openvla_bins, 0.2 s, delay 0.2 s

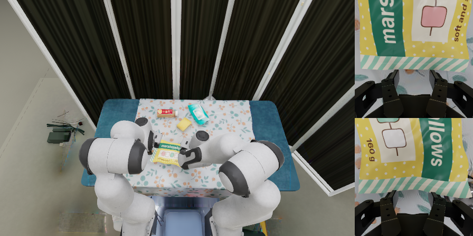R 81 260 1254, -14 52 84, 35 -77 53, 51. L -168 206 1289, 7 57 82, -25 80 -54, 51. Camera 1248, 0 -56 -83

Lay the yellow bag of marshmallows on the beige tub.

133 117 114 122 142 151 154 121 119 117 128 128 128 153
